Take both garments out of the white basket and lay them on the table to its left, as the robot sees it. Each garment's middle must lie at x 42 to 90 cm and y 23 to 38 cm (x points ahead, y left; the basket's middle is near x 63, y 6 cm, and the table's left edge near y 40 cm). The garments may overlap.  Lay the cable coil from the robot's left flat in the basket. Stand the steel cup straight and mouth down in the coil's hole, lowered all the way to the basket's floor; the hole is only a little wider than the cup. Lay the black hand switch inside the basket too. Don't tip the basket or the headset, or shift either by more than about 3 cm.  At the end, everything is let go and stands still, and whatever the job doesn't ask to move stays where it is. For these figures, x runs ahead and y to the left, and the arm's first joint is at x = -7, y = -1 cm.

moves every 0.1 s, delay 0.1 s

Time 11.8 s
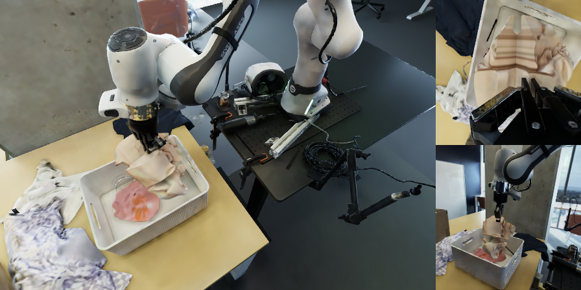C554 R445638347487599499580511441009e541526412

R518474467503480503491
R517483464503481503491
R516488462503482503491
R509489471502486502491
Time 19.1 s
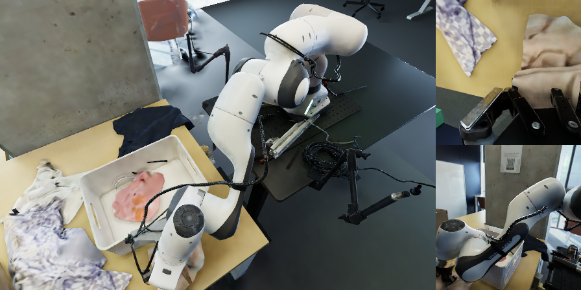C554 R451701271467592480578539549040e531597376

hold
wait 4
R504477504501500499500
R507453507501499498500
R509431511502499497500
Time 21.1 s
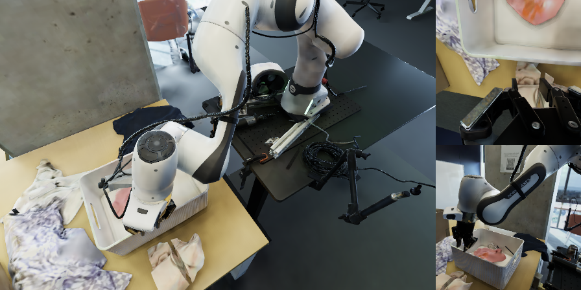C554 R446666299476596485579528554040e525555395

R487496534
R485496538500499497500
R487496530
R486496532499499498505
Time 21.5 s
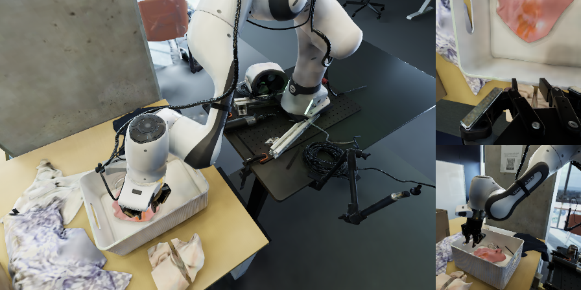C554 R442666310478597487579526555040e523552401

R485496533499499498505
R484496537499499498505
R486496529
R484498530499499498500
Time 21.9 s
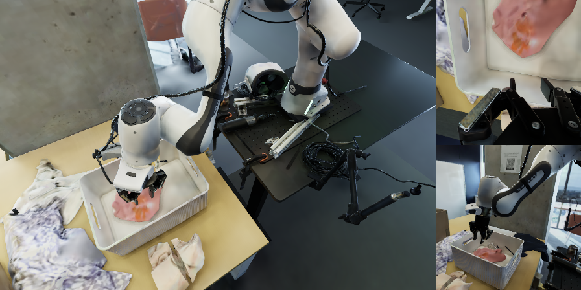C554 R437666322480597488580523556045e521550407

R484499532
R482501536499498498500
R485500528
R486511524
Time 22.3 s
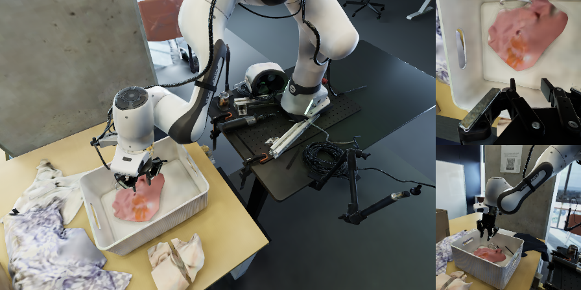C554 R433667333482598489579521557045e520548412

R487521519499500499500
R488530517
R487528511
R486530505
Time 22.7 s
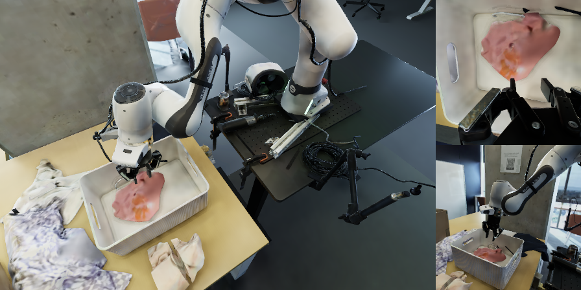C554 R432672341484598490580519558045e518549416

R486529500
R486527498
R485524496
R484521496
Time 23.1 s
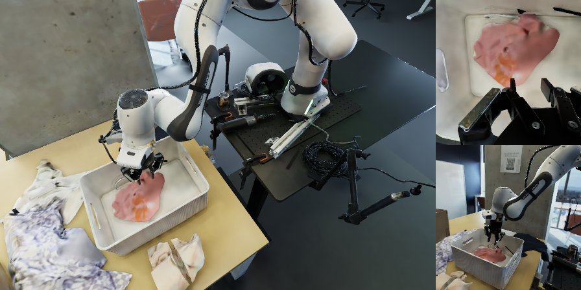C554 R432680344486598489580518557045e516553416

R483517495499499503500
R482515495499499503500
R482514494499499503500
R482514494500499503500
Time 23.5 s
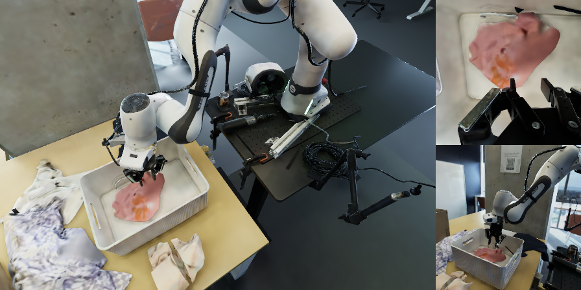C554 R433684345486598488580518557045e515555416

R482515494500499503500
R481513494500500503500
R481510494500500504500
R482507494500499504500
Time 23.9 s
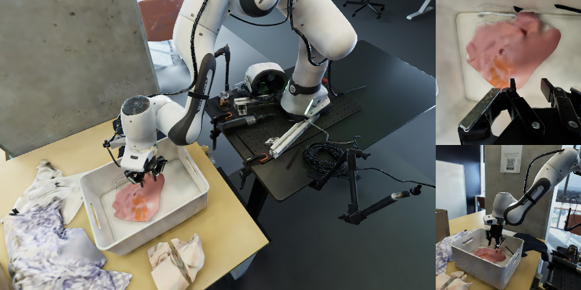C554 R432686345487598488580518557045e514557416

R482506493500499504500
R483505493500499504500
R483505493500500504500
R484504494500500503500
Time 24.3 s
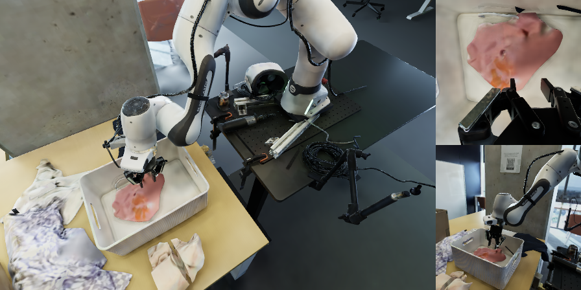C554 R432687345486598488580518558045e514558416

R487502495
R490500497
R494498499
R498498501
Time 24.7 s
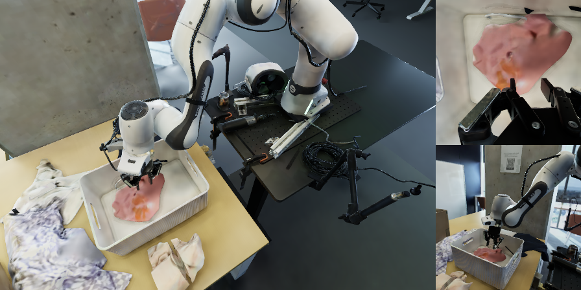C554 R428688343484598488579520558045e513560414

R501498501
R503499502
R503499502
R503499502
R503499502
R503499502
R503499502
R503499502
R503499502
R503499502
R503499502
R502498501
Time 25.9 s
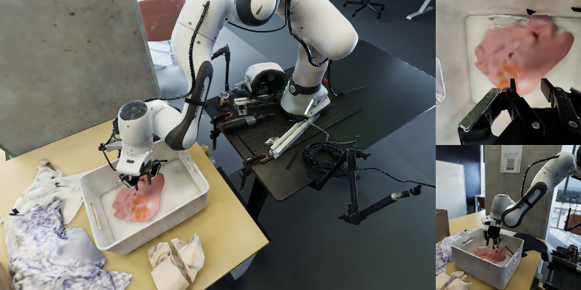C554 R427688343483598488579521558045e513561414

R502498501
R501497501
R501498501
R501498501
hold
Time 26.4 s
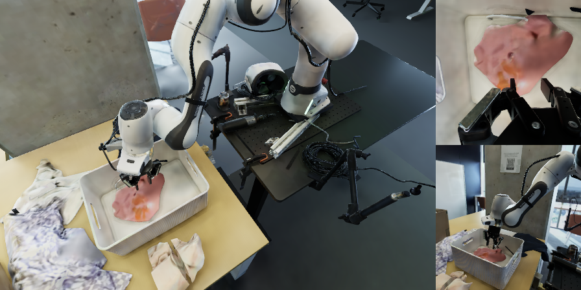C554 R428688343484598488579520558045e513560414

hold
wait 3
R495514496
R491528491
R490533489
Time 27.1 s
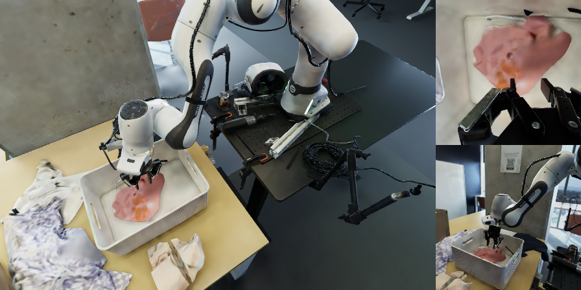C554 R428688343484598488579520558045e513561414

R485542486
R482544485499501502500
R481542484
R482538486
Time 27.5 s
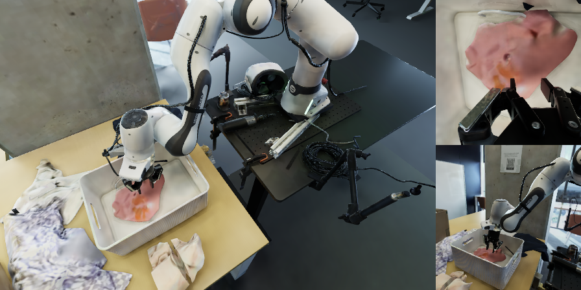C554 R428697342486598488580518557045e511567413

R483533487
R485529489499500503500
R486521490499499503500
R487519491499499503500
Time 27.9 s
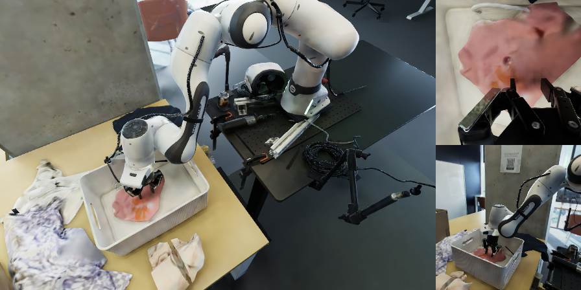C554 R427704341486598489581518556045e510574411

R488517492499499503500
R489518493500499503500
R489519493500499503500
R490519493500498503500
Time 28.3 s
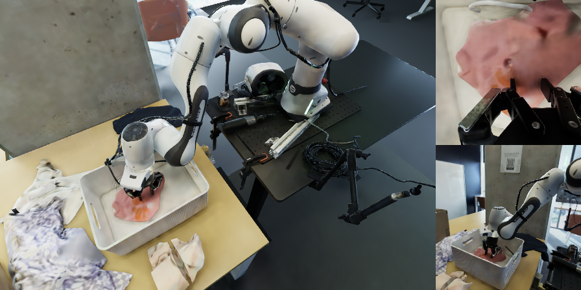C554 R426707341486598488581518556045e509577410

R490519493500498503500
R490516493499498503500
R490513493499498503500
R490510494499498504500
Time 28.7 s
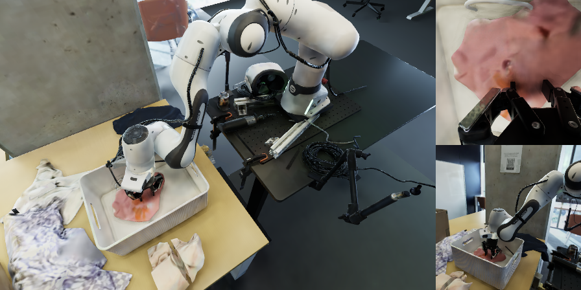C554 R426710341486598489581518556045e509580409

R490509493499498504500
R491509493499498504500
R491509493499498503500
R492508494500498503500
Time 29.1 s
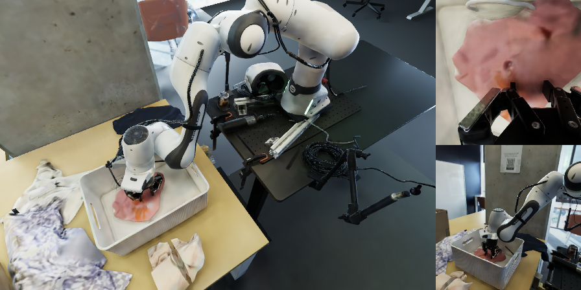C554 R425710340485598488581519556045e509581409

R494506496
R496504498
R499503500
R501503501
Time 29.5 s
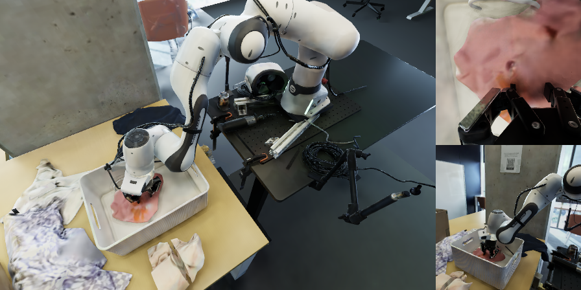C554 R423712339483598488580521557045e509583408

R502502502
R502502502
R502502502
R502502502500501499460
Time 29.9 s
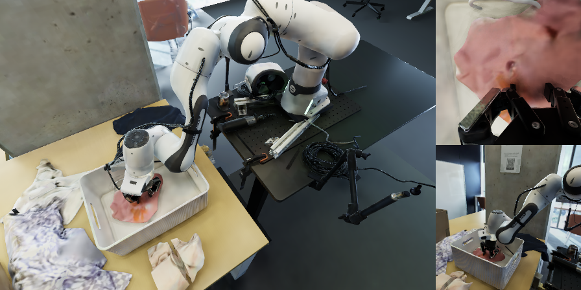C554 R423712339483598488579521557045e509583407

R502502502500501499460
R503502502500501499460
R504503503500501498467
R504503502500500498477
